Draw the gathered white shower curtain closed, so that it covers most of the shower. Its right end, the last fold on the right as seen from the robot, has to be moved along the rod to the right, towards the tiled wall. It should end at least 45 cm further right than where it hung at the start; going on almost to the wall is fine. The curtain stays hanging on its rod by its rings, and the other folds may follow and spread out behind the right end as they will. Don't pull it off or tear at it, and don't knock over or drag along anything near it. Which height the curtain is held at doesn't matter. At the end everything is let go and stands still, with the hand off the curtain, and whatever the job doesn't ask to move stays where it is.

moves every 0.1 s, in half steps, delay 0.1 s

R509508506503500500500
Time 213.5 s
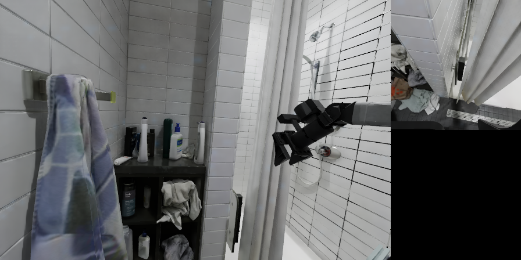C506 R587543396475566571594498534074

R518516511507502502500
R545542524514504505500
R569576529515504504500
R587608537515504504500
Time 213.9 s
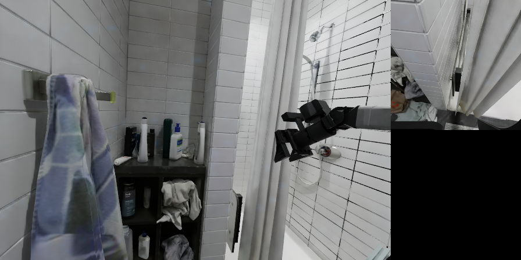C506 R591542402475555580595498531074

R594622542518502504500
R593628548519500506500
R589630549518498507500
R581640555514496509500
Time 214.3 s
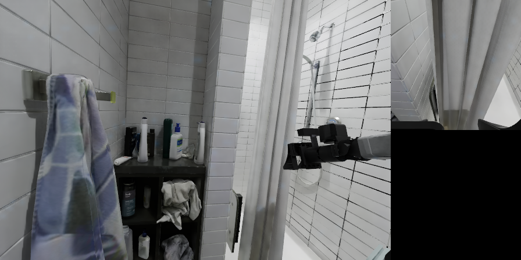C506 R609552415480532593597495523074

R575648557511496512500
R565640567511498514500
R558632574510498517500
R540610570507498520500
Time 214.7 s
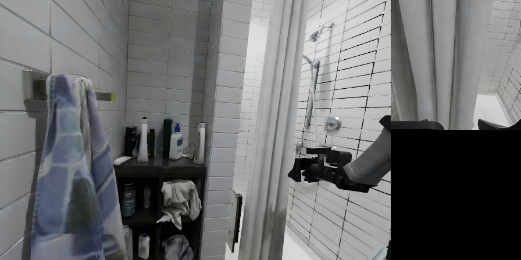C506 R625566431482511598598493519074

R528578571506500518500
R513534558508500514500
R507518542507500512500
R503520520500500510500
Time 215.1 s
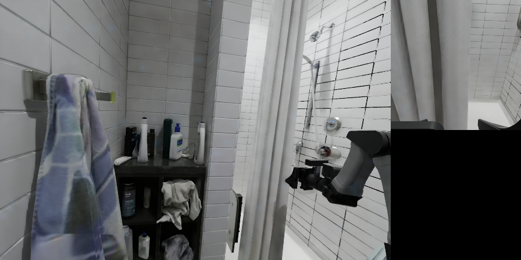C506 R629576443482502598598497518074

R499528506494500509500
R499528498492500506500
R499528498492500506500
R499526498494500505500
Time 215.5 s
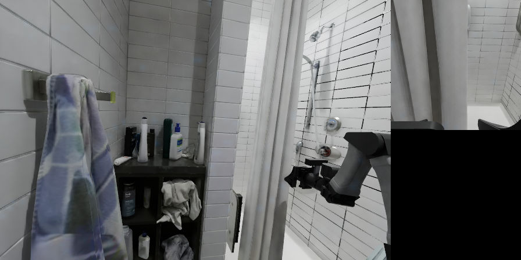C506 R630575445482500598598498518074

R500526497494500505500
R500524497494500505500
R500516497
R500508497
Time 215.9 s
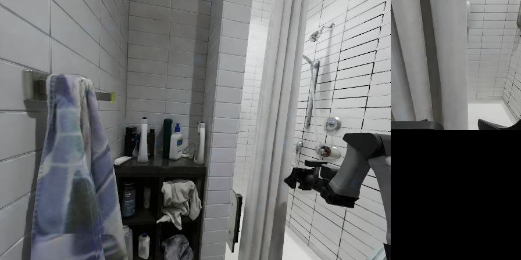C506 R630578445482502598598500518074

R502504499
R502504499
R502504499
R502504499
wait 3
R494502519
R489502538
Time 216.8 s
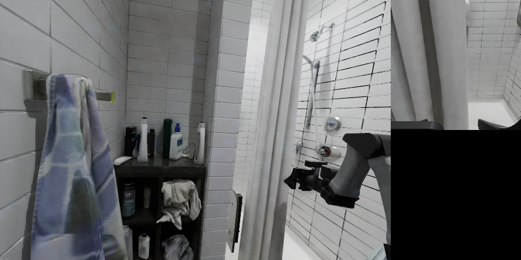C506 R630579445482502598598501518074

R483498565
R477490580
R474488569
R477490550
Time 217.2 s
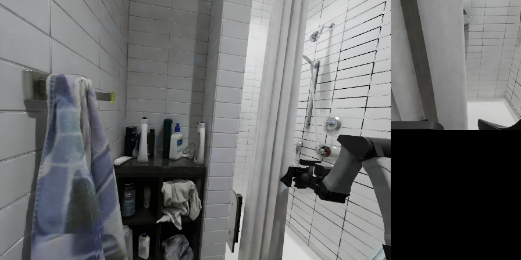C506 R629580454481504598598502519074

R487494527502502499460
R491496514502502499460
R490496507502502499460
R490494507502502499463
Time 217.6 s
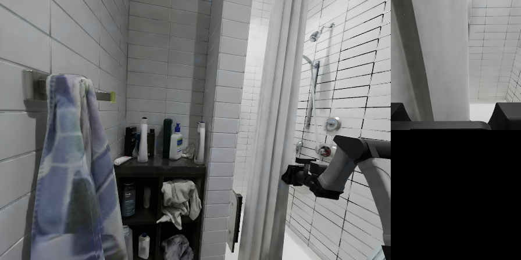C506 R628580458482504598598502518029

R488494507502500499481
R488494507502500499483
R488494507503500498484
R489494506502500499484
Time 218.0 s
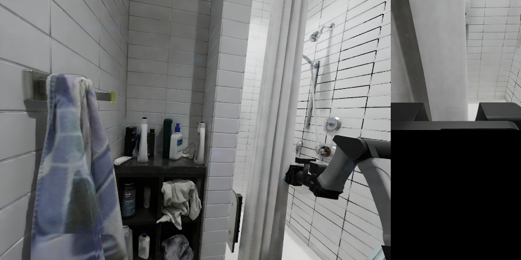C506 R628580459483504598598501517017

R490494503
R493494500
R496494501
R496496501
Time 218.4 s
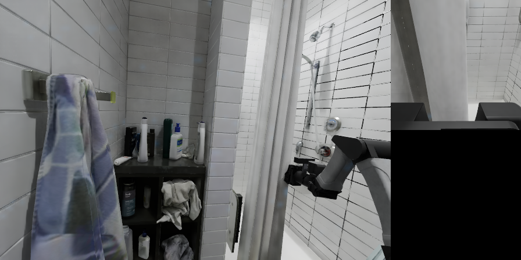C506 R628580459483504599599501517017

R497494500
R497496500
R497494500
R497496500
R497496500
R497496500
R498496501
R498496501
R498496501
R498496501
R512496503503500500490
R526496505503504500490
R568496511503512500490
R610496518503520500490
R661496522502532499490
R707496520503544500490
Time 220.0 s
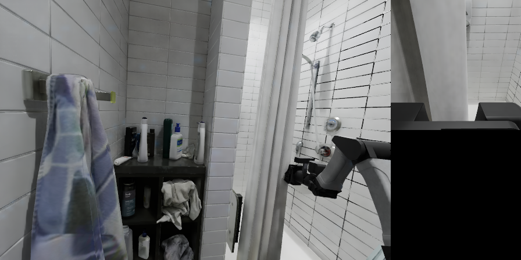C506 R630580461481504598598501519017

R731496515503550500490
R737496511503554500490
R732496504503554500490
R729498499503554500490
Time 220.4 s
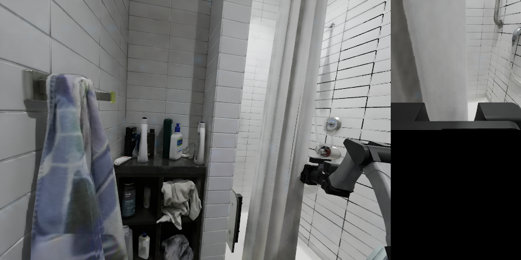C506 R658580466497504600600501503016

R730498491503554500490
R732498484502554499490
R737498476502556499490
R738498468502558499490
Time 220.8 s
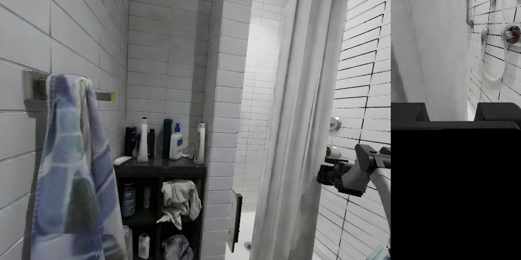C506 R686580469514504599599501486016

R737500461502558499490
R737500453502558499490
R727502446502556499490
R716502439503554498490
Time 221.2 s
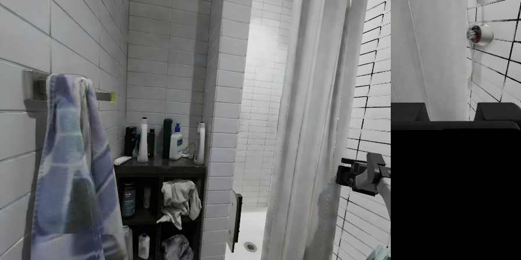C506 R715579469532505595595501468016

R688502438503550498490
R665504437503544498490
R630506443502538499490
R603506448503532500490
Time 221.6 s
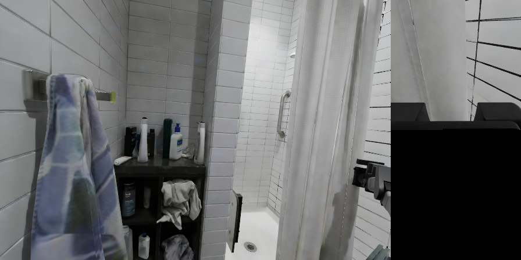C506 R737579466546504589589500454016

R578508454503526500490
R563508458503522500490
R556508458503520500490
R556508458501520502490
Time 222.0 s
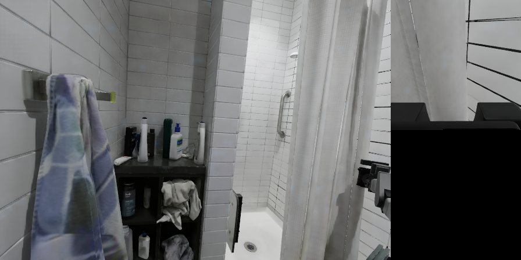C506 R741579465550504587587500450016

R555510457501520502490
R555508457501520502490
R550510460501518502490
R541510467501516502490
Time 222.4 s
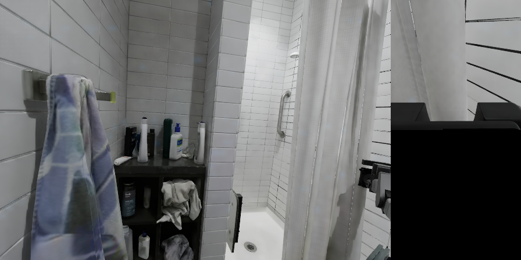C506 R744579463552503585585500448016

R524510479501510502490
R506512495
R490514507
R484514512
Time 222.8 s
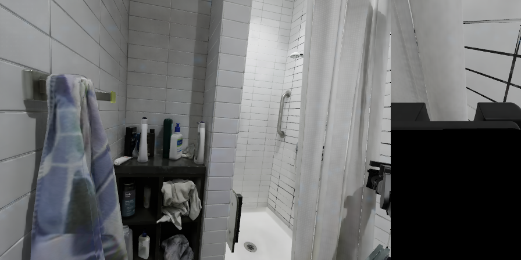C506 R750578458559502581581499441016

R484514512498496504490
R484514512
R486512511
R489512508
R490512507
R492512506
R492510506
R492510506500496503540
R492510506500496503540
R492510506498496501540
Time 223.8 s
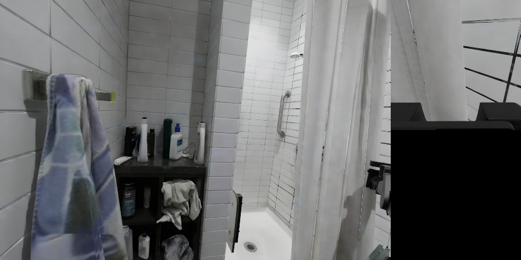C506 R750579458559503581581501441031

R495498504498498497532
R498486504500498493513
R500482503500498493507
R503482500500500493500
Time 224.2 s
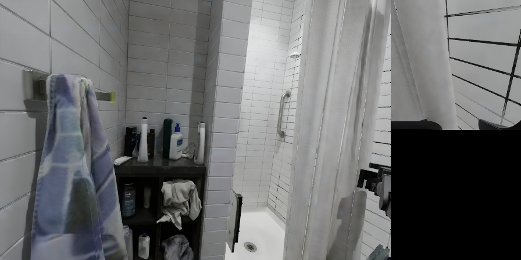C506 R749582459559505581581503441076

R503482500501500494500
R502482499
R496482485
R492486469
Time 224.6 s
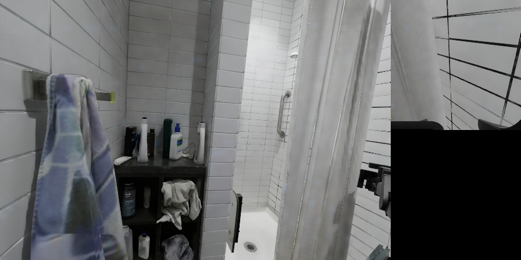C506 R749582459559503581581501441075

R477492425
R469470388
R478448394
R499436408
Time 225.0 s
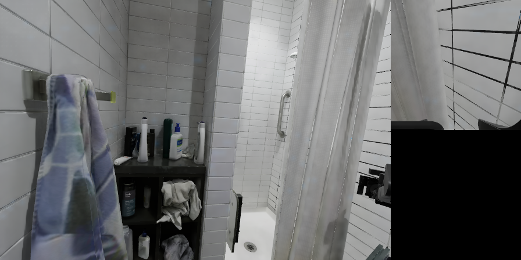C506 R742588450557506582582501443075

R509446441504502495500
R502464466
R498476481
R498476484
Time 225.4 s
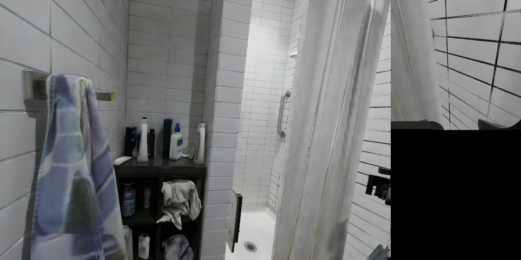C506 R742583442557504582582501442075

R501470484
R502470483
R505470486
R507472490
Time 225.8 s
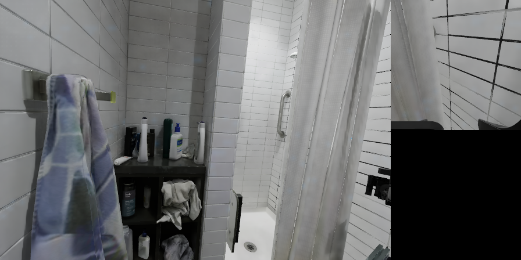C506 R741583442557505582582501443075

R508484491
R505498494
R500508497
R497510500
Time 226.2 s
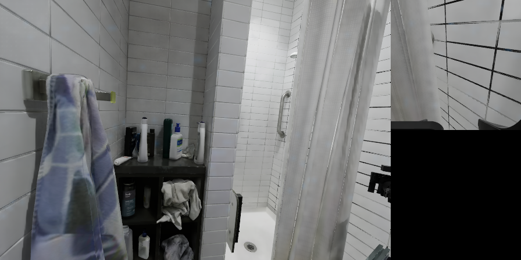C506 R743579441558502582582500442075

R498508501
R498504501
hold
R500504503
